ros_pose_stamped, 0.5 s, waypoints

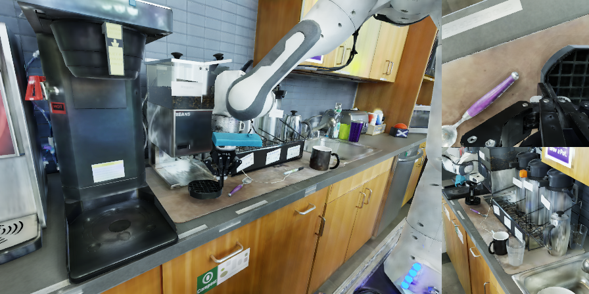R 475 235 202, -2 6 -100, 35 93 5, 1. Camera -17 631 504, 75 -60 -27, -61 -79 5
pose: {position: {x: 0.4750, y: 0.2350, z: 0.2023}, orientation: {x: -0.178, y: -0.983, z: -0.027, w: 0.017}}
gripper: {position: 0.0015}

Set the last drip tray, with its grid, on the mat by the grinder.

pose: {position: {x: 0.4744, y: 0.2334, z: 0.1855}, orientation: {x: -0.179, y: -0.984, z: -0.024, w: -0.001}}
gripper: {position: 0.0002}
